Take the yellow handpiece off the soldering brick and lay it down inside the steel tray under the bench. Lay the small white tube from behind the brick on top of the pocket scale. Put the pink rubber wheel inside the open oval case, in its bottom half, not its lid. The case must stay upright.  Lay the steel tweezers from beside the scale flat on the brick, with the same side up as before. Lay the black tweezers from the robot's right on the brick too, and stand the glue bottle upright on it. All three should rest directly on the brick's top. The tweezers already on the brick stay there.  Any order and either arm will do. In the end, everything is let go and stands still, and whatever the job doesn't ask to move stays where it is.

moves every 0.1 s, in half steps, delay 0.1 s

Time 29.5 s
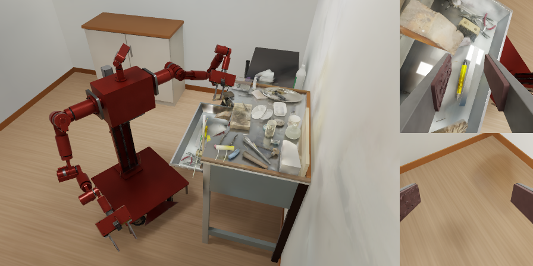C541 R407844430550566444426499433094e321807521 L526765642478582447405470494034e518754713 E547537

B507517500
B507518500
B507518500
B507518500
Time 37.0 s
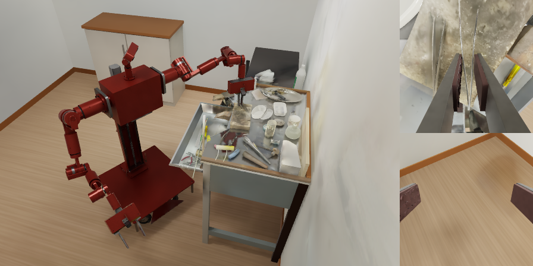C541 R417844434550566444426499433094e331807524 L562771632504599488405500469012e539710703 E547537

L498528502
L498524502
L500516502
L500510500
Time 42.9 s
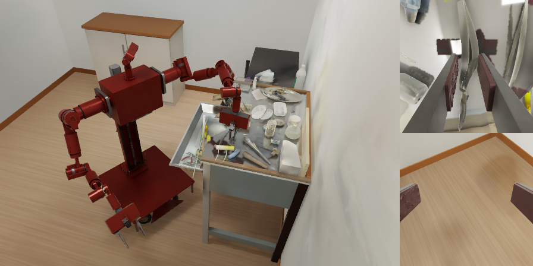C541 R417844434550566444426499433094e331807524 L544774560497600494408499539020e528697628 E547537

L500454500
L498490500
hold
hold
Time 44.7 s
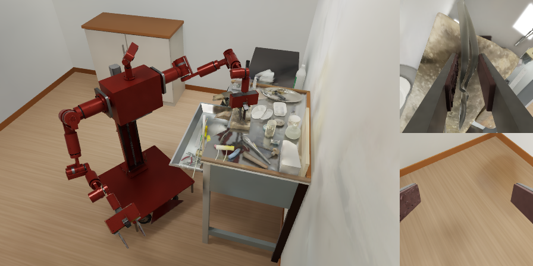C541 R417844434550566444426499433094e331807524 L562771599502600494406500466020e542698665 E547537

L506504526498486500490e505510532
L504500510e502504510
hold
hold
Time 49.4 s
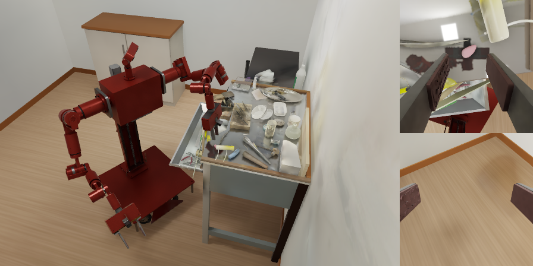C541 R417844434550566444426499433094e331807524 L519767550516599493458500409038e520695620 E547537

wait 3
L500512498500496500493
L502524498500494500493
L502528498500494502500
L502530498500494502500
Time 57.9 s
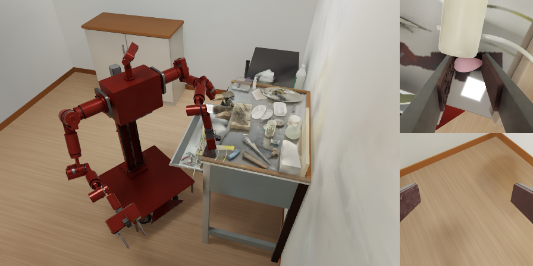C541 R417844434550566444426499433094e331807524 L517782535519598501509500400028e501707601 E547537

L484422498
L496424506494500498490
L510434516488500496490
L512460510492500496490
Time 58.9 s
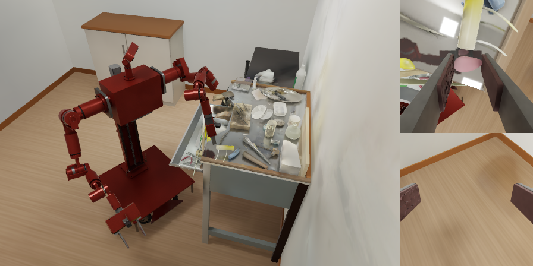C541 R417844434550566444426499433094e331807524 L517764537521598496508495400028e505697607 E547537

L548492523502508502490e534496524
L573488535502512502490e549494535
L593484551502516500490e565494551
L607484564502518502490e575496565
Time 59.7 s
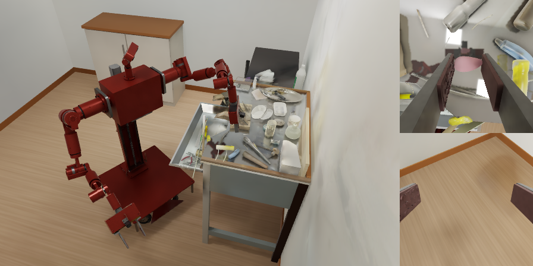C541 R417844434550566444426499433094e331807524 L556760563518598494479498402028e530697633 E547537

L606504622500526500490e564520621
L598508630500526500490e554528625
L586514631500526500490e544534625
L572518627498526498490e530536622
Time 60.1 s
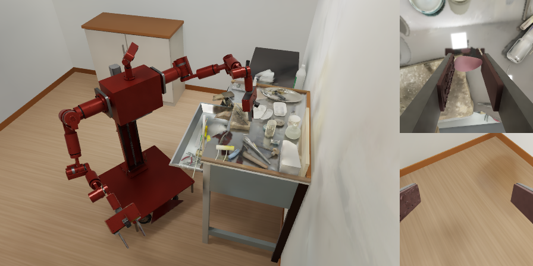C541 R417844434550566444426499433094e331807524 L577762590516598491458499409028e542702658 E547537

L562522625498524498490e520540620
L548522617498522498490e510540608
L536522605498520498490e502538596
L528522590498516498490e497536582
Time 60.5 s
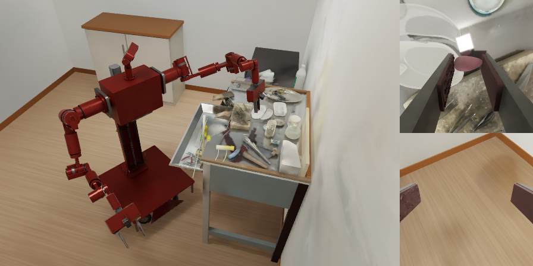C541 R417844434550566444426499433094e331807524 L588766615516598487442499419028e545710680 E547537

L517518570500514496490e493530564
L511514552500510498490e493522548
L506508530e496514526
L502504510e498506510
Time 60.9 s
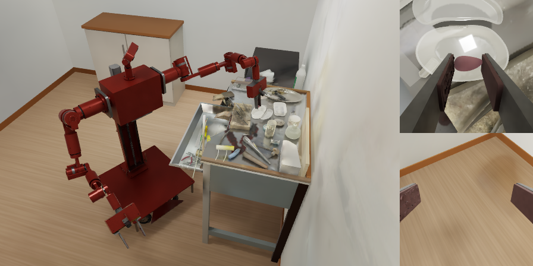C541 R417844434550566444426499433094e331807524 L591769627517597485436499423028e544714691 E547537

hold
hold
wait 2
L502512500
L506522498
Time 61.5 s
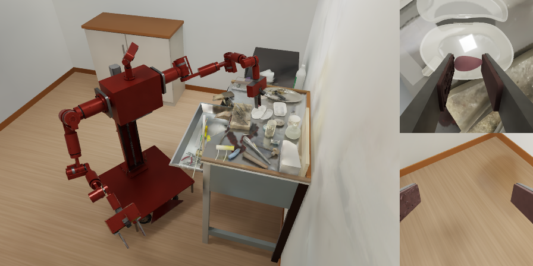C541 R417844434550566444426499433094e331807524 L591770627517597485436499423028e544715692 E547537

L506528498
L504520500
L504520498
L506524496
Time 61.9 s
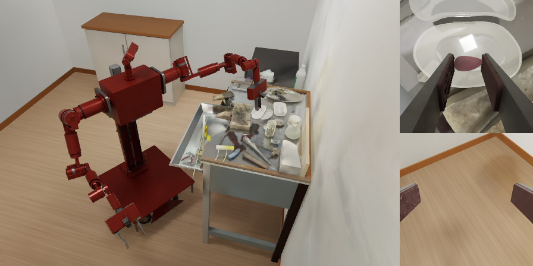C541 R417844434550566444426499433094e331807524 L592775627517597485436499423028e544717692 E547537

L504526496
L504528496
L506530496
L504518498
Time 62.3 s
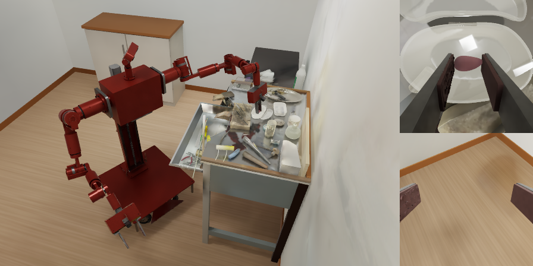C541 R417844434550566444426499433094e331807524 L593781626517597485436499423028e545718692 E547537

L500510500
L500508500
L500506500500502498514
L500502500500502498514
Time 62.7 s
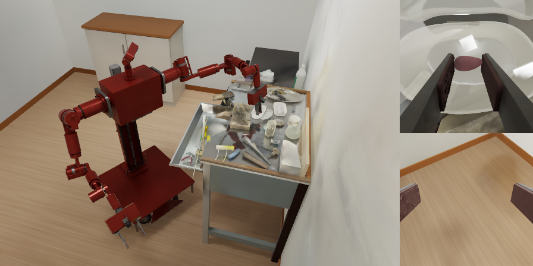C541 R417844434550566444426499433094e331807524 L593783626517597485436500424033e545719692 E547537

L500500500500500500507
hold
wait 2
L498480502
L494462506
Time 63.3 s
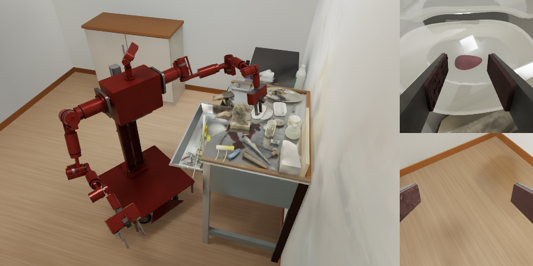C541 R417844434550566444426499433094e331807524 L593782626517597485435500424041e544718692 E547537

L488436508500500500506
L484416512500500500506
L486418510
L488428508
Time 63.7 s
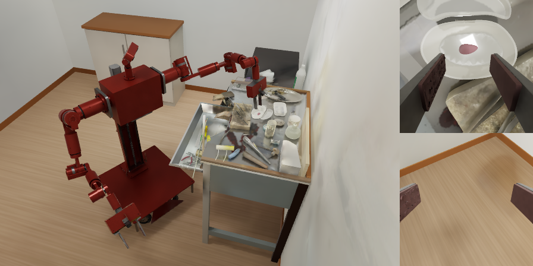C541 R417844434550566444426499433094e331807524 L590766629517597486436500423046e544714692 E547537

L494462504
L500490500
hold
hold
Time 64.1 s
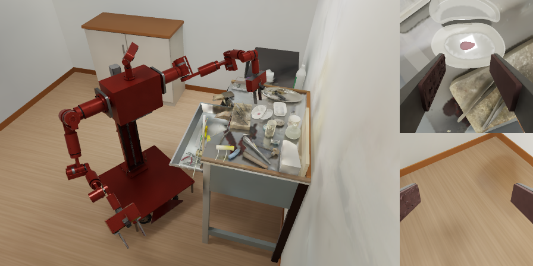C541 R417844434550566444426499433094e331807524 L589761629517597485435500424046e543712692 E547537

hold
L500500502e500500502
L506498508500502500500e500500502
L512494514502506498500e500500504
L518490522504508496500e498500504
L524488530504510496500e498500506
L527488536504512496500e498500506
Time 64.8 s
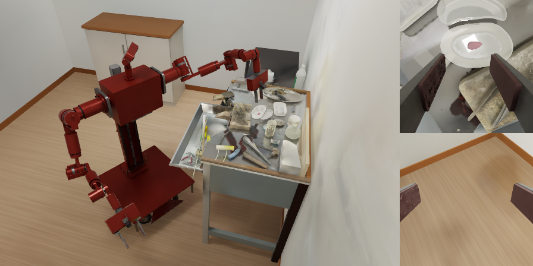C541 R417844434550566444426499433094e331807524 L593759633518597486430503428046e543712692 E547537

L529486542506512496500e498500508
L529484548506514496500e498498506
L529484554508516496500e496500510
L529484560508518496500e498498508
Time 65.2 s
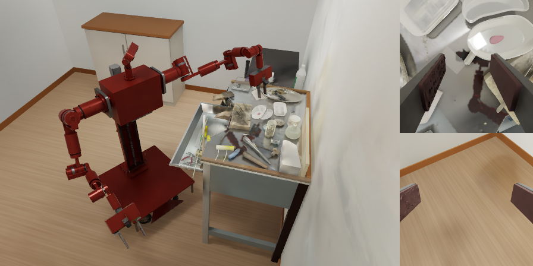C541 R417844434550566444426499433094e331807524 L599756643520597489423509437046e543711694 E547537

L527484564508518498500e496500510
L525488570510518498500e496500508
L521488572510520500500e496500510
L515490576508522502500e496498510
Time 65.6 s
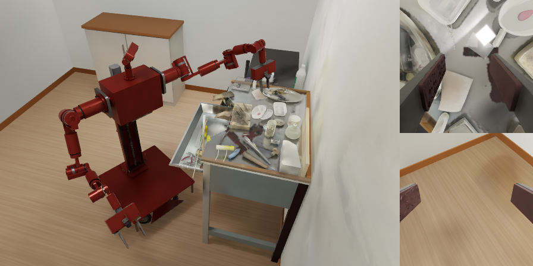C541 R417844434550566444426499433094e331807524 L605753658520598493414514451046e542711696 E547537

L511492576508522502500e496500512
L505494576508520504500e496500510
L501496576506520506500e496500510
L497498574506522506500e496500510
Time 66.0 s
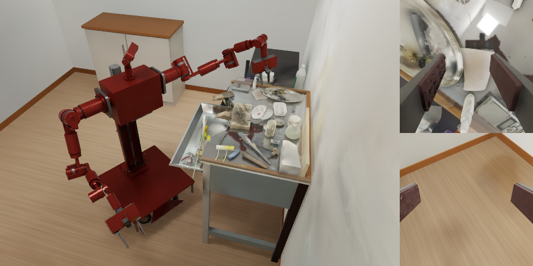C541 R417844434550566444426499433094e331807524 L606751675517599495406514468046e541711698 E547537

L491502568506522506500e496502510
L487504564504522508500e496502510
L485504562502520508500e496500508
L481504556502520508500e496502508
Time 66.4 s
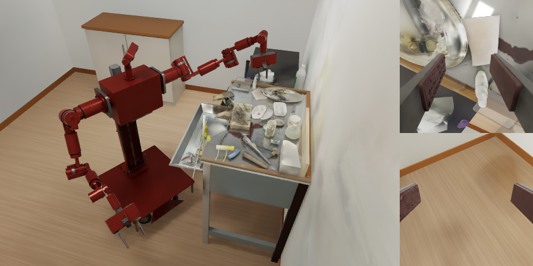C541 R417844434550566444426499433094e331807524 L604752689511599497402510485046e541711700 E547537

L479506550500520508500e498502508
L481508546498516508500e498500508
L481508542498514508500e498500506
L481506532500514506500e498502506
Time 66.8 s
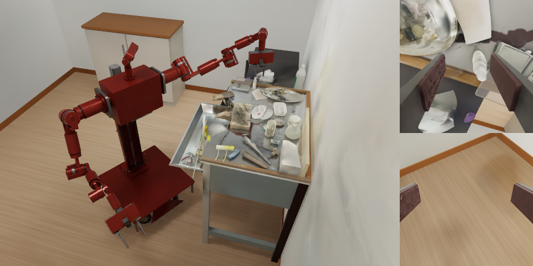C541 R417844434550566444426499433094e331807524 L600753699504600495400504499046e540711701 E547537

L482506526500512506500e498502506
L486504522498510504500e498500504
L490502516498506502500e498502504
L494502508e500500500
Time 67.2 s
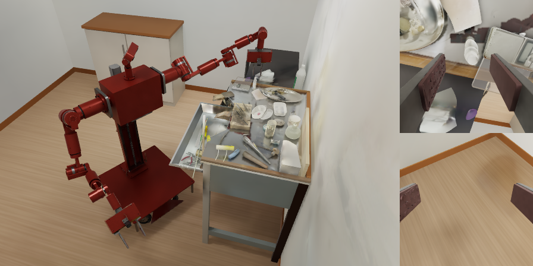C541 R417844434550566444426499433094e331807524 L597754704501600495400501506046e540711702 E547537

L498502502e500498498
hold
hold
hold
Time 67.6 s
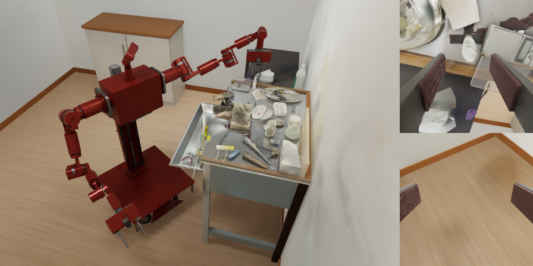C541 R417844434550566444426499433094e331807524 L596754705501600494400501506046e540713703 E547537

hold
L498512502500498502500
L496524502500494502500
L496528502500492500500
L498528502500492500500
L498528500500492500500
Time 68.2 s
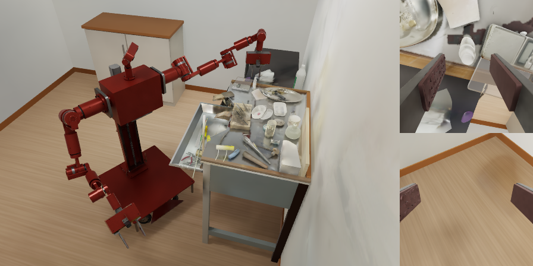C541 R417844434550566444426499433094e331807524 L595760705500600495400500501046e539717706 E547537

L496528500500494500500
L498528500
L500528500
L500528500
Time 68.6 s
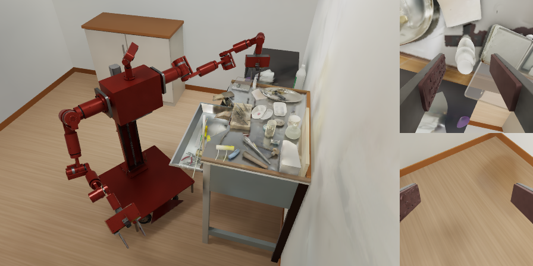C541 R417844434550566444426499433094e331807524 L595766705500600495400500498046e538721710 E547537

L500528498
L500528498
L498528500
L498528500
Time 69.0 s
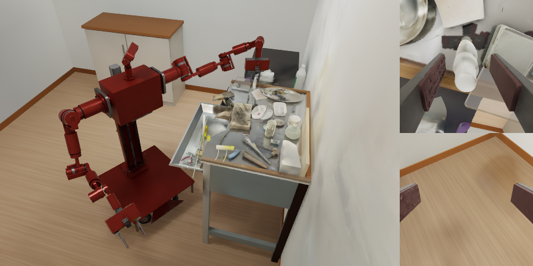C541 R417844434550566444426499433094e331807524 L595772705500600495400500498046e537725712 E547537

L500524498
L500516500
L500512500
L500506500500500500466
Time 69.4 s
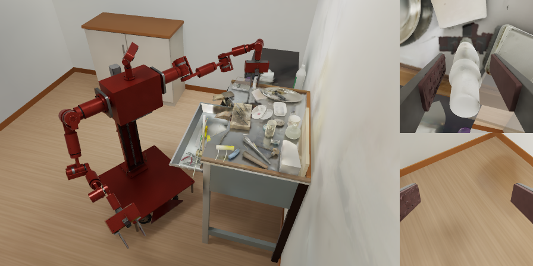C541 R417844434550566444426499433094e331807524 L595775704500600494400500498046e536726714 E547537

L500502500500500500466
L500500500500500500481
L500500500500500500490
L500500500500500500490
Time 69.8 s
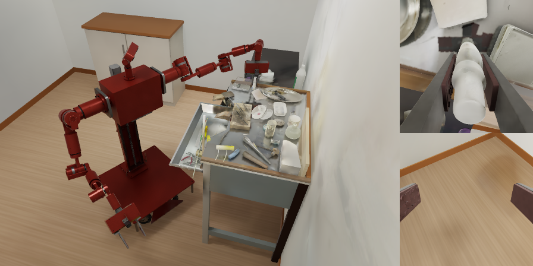C541 R417844434550566444426499433094e331807524 L595776704500600494400500498023e536726714 E547537

L500500500500500500490
L500486500
L500472500
L500452500
L500432500
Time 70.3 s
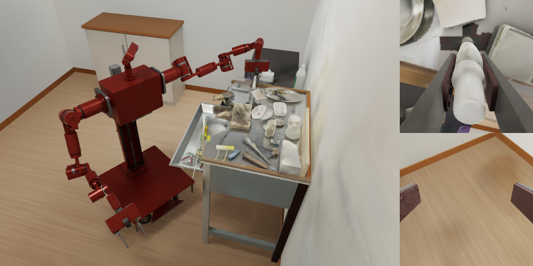C541 R417844434550566444426499433094e331807524 L595770705500600494400500498023e536724712 E547537

L486436488
L470442478
L482470486
L496494496
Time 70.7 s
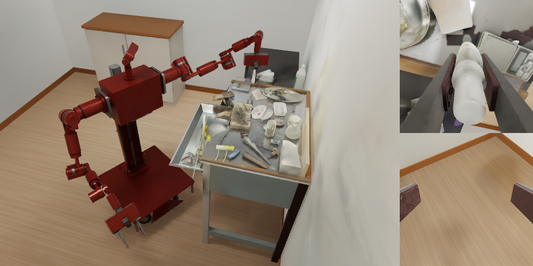C541 R417844434550566444426499433094e331807524 L591759702500600494400500498023e538720710 E547537

hold
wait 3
L508494484500502498490e502496494
L523478438502514490490e510482480
L534460373502528484490e515468460
